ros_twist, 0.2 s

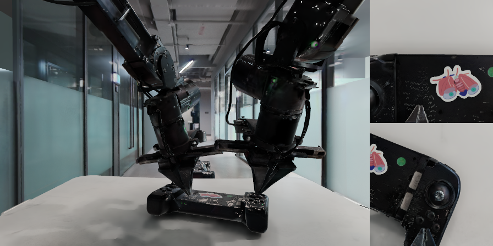R 369 -112 66, 41 9 -91, 5 -100 -8, 0. L 434 6 44, 25 -27 -93, -33 -93 18, 0. Camera -23 7 182, 100 1 -2, 1 -100 0

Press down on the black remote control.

right_twist: {linear: {x: -0.012, y: -0.019, z: -0.021}, angular: {x: -0.18, y: 0.07, z: -0.02}}
right_gripper: {position: 0.000}
left_twist: {linear: {x: -0.007, y: 0.006, z: -0.016}, angular: {x: 0.00, y: 0.00, z: 0.00}}
left_gripper: {position: 0.000}
